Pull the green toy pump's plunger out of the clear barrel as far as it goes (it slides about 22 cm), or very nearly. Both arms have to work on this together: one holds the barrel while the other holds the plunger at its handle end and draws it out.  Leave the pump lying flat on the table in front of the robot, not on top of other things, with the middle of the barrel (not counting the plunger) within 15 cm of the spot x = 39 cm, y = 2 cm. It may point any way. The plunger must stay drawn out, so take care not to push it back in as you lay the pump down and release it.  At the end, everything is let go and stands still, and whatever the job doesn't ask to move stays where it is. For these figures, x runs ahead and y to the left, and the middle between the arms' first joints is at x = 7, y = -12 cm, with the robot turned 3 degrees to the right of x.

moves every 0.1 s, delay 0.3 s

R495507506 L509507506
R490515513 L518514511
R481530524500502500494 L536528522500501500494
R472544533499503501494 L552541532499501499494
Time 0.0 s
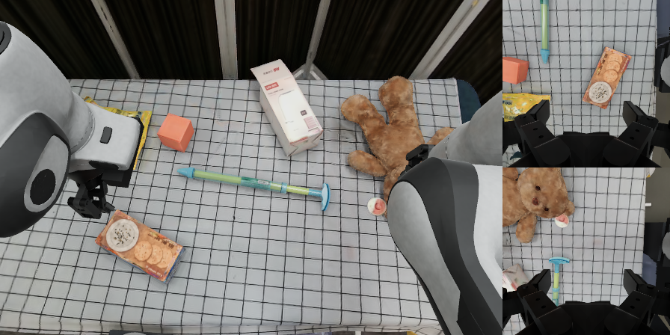C569 R570637282502600501493501400085e558553164 L445635293498600501488501401085e433553175

R466557537498504501492 L562553537498501499491
R464563538497504501500 L564560539497500499500
R465567537497505501491 L563564540497500499493
R467567536497505502500 L561564541497500498500
R470567535497505502493 L559567541497500498492
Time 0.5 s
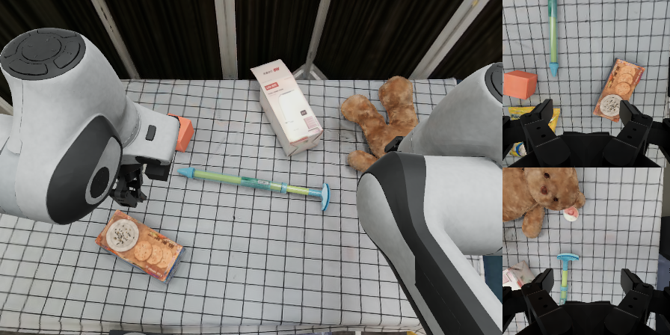C569 R564646291502600503492503400077e559549174 L458644300498600503485503401076e435549185

R471567534497505502500 L557569539497500498500
R474569533498505502492 L553574537497500498493
R475572530498505502500 L549578535
R480568525498505501494 L539576530498500499493
R484564521498504500500 L532572525
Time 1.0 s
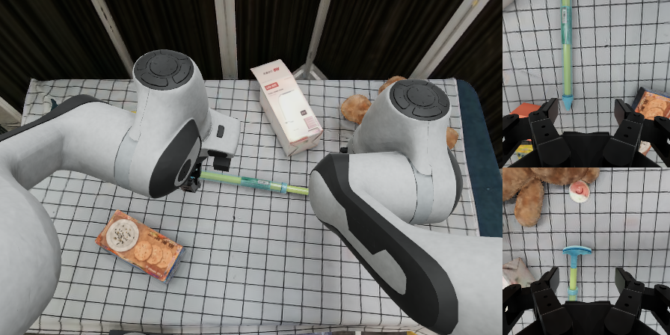C569 R553671304502600502488502401065e559546202 L480668312499600502483502402066e442546216

R489550516498503500500 L523558519
R492538512 L517544515
R494523509 L511527511
R496513507 L507514509
R497506505 L504507507
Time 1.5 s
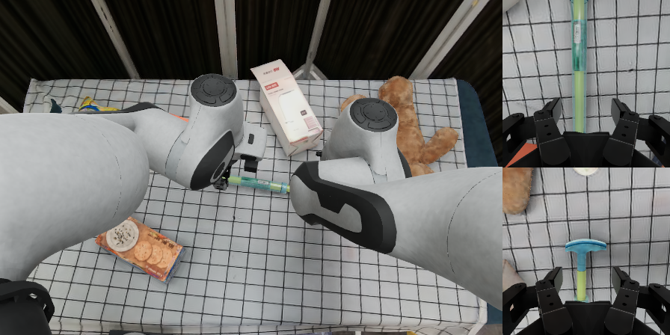C569 R548690309500600500484500401059e559549223 L490689319500600499482500402059e448551239

R498503503 L503504505
R498503502 L502504504
R498504501 L501505503
R498504501 L501505502
R498504501 L501505502
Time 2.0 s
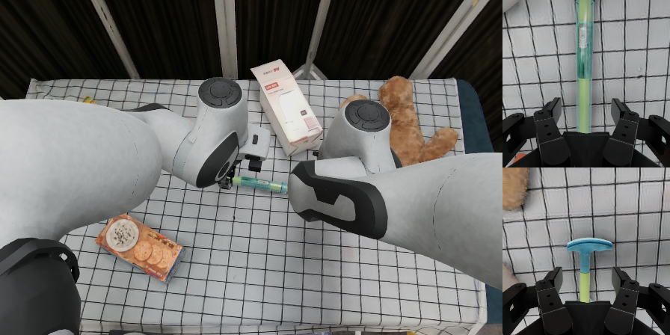C569 R548694311499600500483500401059e559550229 L492693320500600499482499402059e450553245

R498503501 L501504501
L501502501
hold
hold
hold
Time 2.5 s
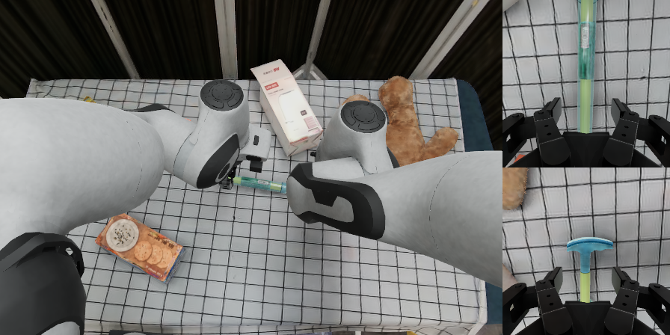C569 R547695311500600500483500401059e559551230 L492694321500600500483500401059e450554246

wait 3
R499513501 L498513500
R497527502 L497527501
R497536502500501500500 L498537500
R498542501 L499542499
R500537501 L500537499
R502529502 L501529500
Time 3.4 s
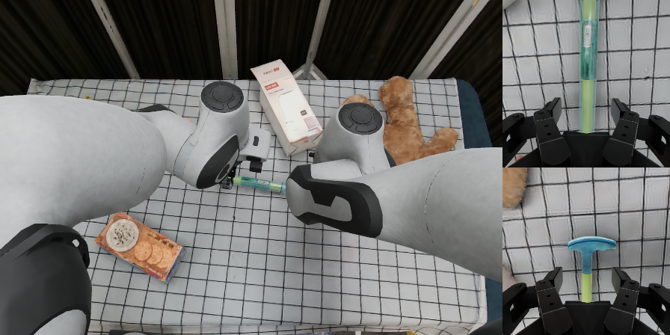C569 R546699311500600501483501401059e559552233 L491698322500600501483501402059e451556249

R504518504 L502517502
R504508504 L502508503
R504503504 L502502503
R504500503 L502499503
R504499502501500499460 L501498502500500500460
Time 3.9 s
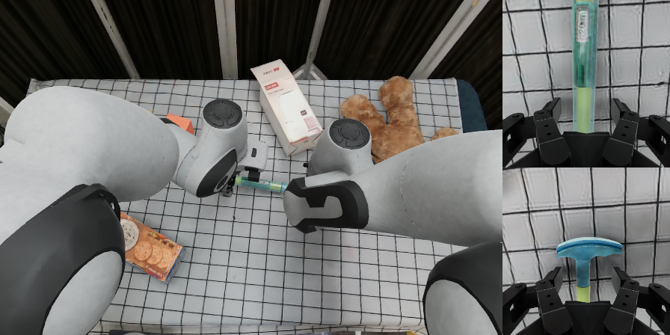C569 R545709311500600499482499402059e559557242 L491709321500600499483499402059e453560256

R504498502500500499460 L500498501500501500460
R503498501500500499460 L499499499500501500460
R502498500500500499460 L499499498500500500460
R502499500500500499464 L499500498500500500462
R501499499500500499474 L499500498500500500471
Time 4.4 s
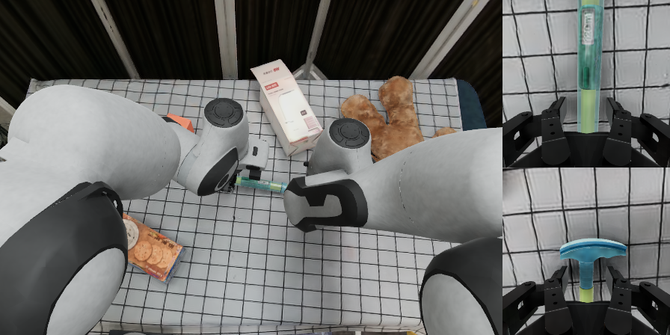C569 R546709312500600500482500402036e559557242 L492708322500600500483500402038e453561256

R501499498500500500483 L499500498499500500476
R501499498499500500484 L498500498499500500476
R501499498499500500484 L499500498499500500476
R501499498499500500484 L499500498
R501499498 L499500498
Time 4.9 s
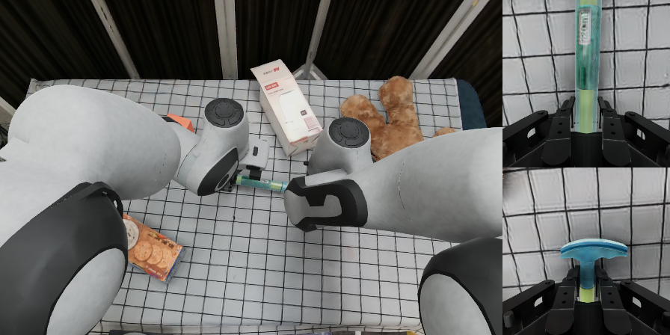C569 R546709312501600501482501402016e559557242 L492708322500600500482500402024e453561256

R501499498 L499500498
R501499498 L499500498
R501499498 L499500498
R501499498 L499500498
R501499498 L499500498
R501499498 L499500498
R501499498 L498500498
R501499498 L498500498
R501499498 L498500498
L498500498
L498500498
L498500499
L498500499
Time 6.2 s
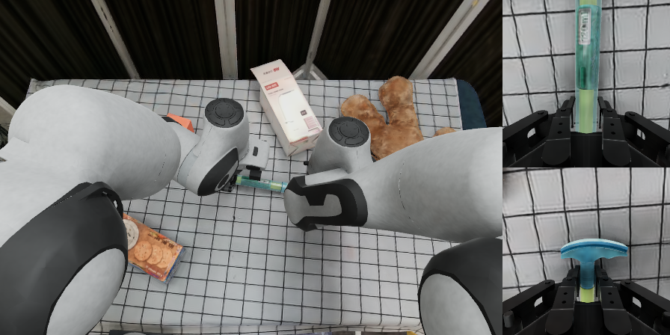C569 R546709312501600500482500402016e559557242 L492708322500600500482500402024e453560256

R504493495 L493493496
R508487491 L487487494
R515483482 L475484489500500500490
R521481474502501500490 L464481486
R527484465 L454483482500501500490
R530488460502502500490 L448487479501502500490
R531492457 L446490478
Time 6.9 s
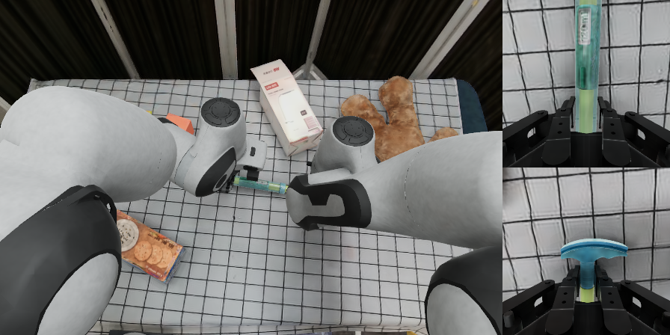C569 R549707309501600498482498402016e560555239 L488706320500600499482499402024e451559254

R532495457503502500490 L446492478
R531498459504501500490 L450494480503501499490
R530501461504501500490 L452497482503501499490
R526504467505501500490 L458499485503501499490
R522505473505501500490 L464500489503501499490
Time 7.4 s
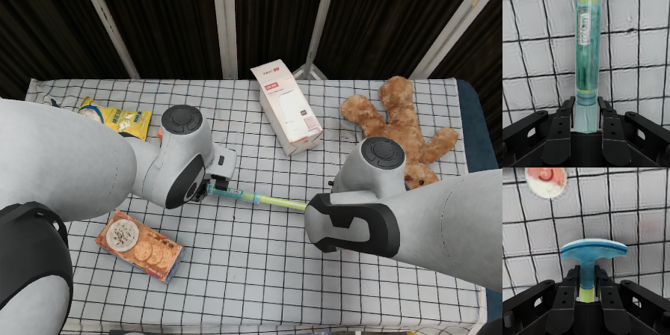C569 R560705294501600496479496402016e562551229 L470705312499600497479497402024e445554248

R516507482505501500490 L474501493504501499490
R512507489505500500490 L482501496504500499490
R507507496505500500490 L489501499504500499490
R507508500504500500490 L491502502503500499490
R507507502504500500490 L491501503
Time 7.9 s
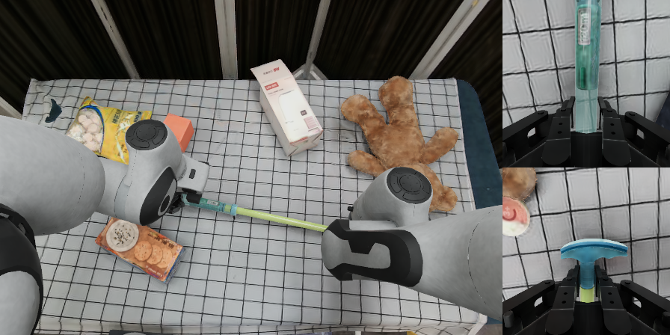C569 R567707282501600496478497403016e564549225 L458708307500600497478497403024e442553246

R507506502503500500490 L491501504
R507506503503500500490 L491501504
R507506503 L491501504
R507506503 L491501504
R507506503 L491501504
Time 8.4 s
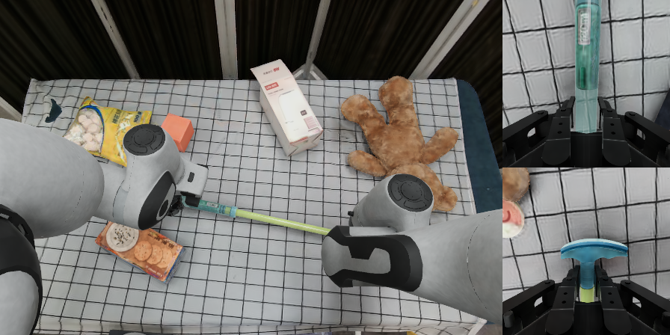C569 R567707282501600498478498403016e564549225 L458708306500600498477498403024e442553246

R507506503 L491501504
R507506503 L491501504
R506507502 L493501503
R504509501 L494502502
R503510501 L496502502
R503511501 L497502501
R502510501503500500534 L498502501502499500526
R501509501503500500534 L500502501503499500526
R501508501503500500534 L500501501503499500526
R500506504503499500524 L501501501503500500519
R497493507503499500529 L503491501502500500524
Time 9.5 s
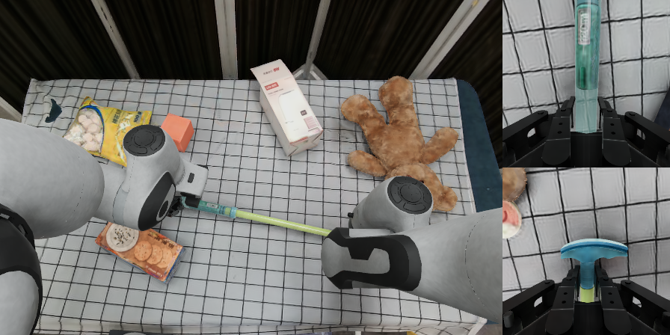C569 R567708281501600498477498403021e564549226 L458708306500600498478498403028e442553246

R494480509504499500520 L503480502502500500516
R493462509504499500523 L503462502502500500526
R493446508504499500514 L503445500502500500519
R495434507504499500521 L501433499502501500519
R497429506504500499514 L499426498502501500511
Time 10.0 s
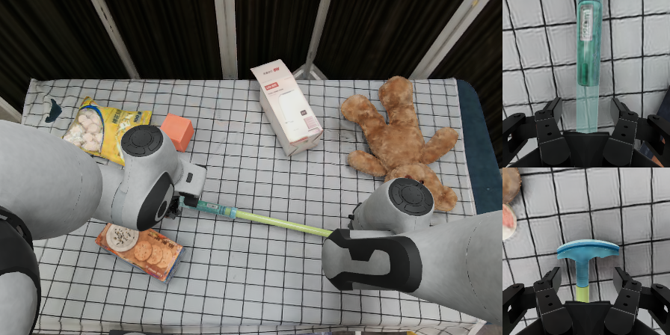C569 R566707280500600497477497403064e563548220 L458706307500600498479498402066e442552242

R497438504505500499506 L498435496502501500509
R497449504505500499500 L498447494
R496468504504500499500 L499467493
R496484503503500500500 L500483492
R496495503 L501493493
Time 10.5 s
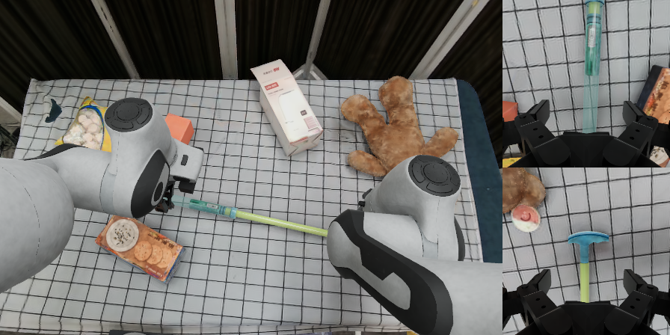C569 R566687281500600497477497403085e560545200 L458687308500600499479499402085e441546226

R497500503 L501498493
R497501504 L502498496
R497501505 L501498498
R498501505 L501497500
R498501505 L500497500
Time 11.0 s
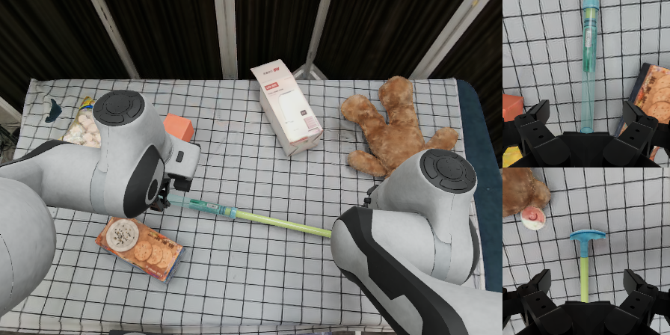C569 R566681281500600498477498403085e558545190 L458681307500600500479500402085e441545218

R499501504
R499501503
R500501502
hold
hold
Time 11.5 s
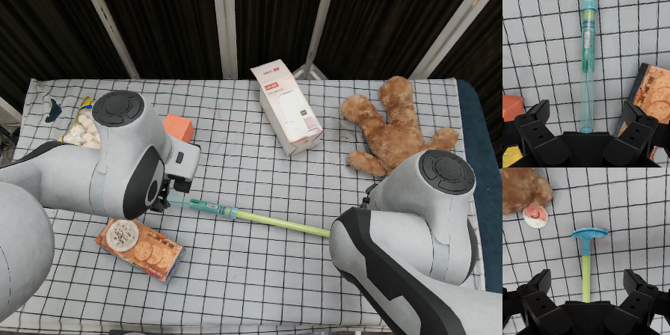C569 R565681282500600500478500402085e558545190 L458680306500600500478500402085e441545216

hold
hold
hold
hold
hold
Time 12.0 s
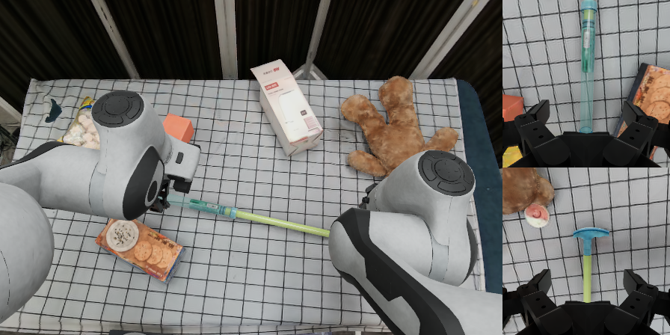C569 R565681282500600500478500402085e558545190 L458680306500600500478500402085e441545216

hold
hold
hold
hold
hold
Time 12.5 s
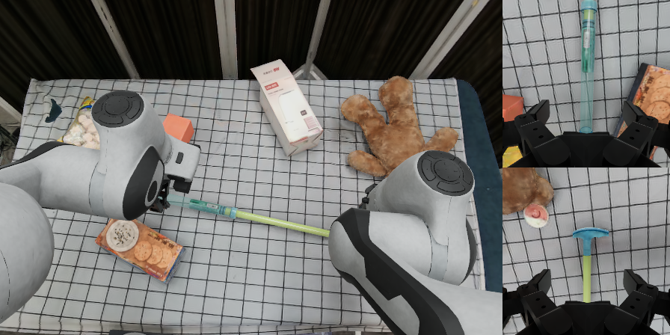C569 R565681282500600500478500402085e558545191 L458680306500600500478500402085e441545216

hold
hold
hold
hold
hold
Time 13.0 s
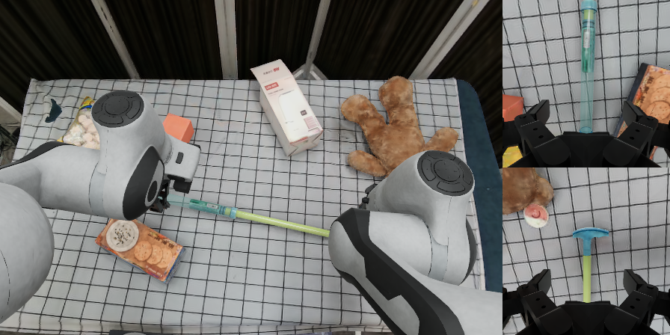C569 R565681282500600500478500402085e558545191 L458680306500600500478500402085e441545216

done
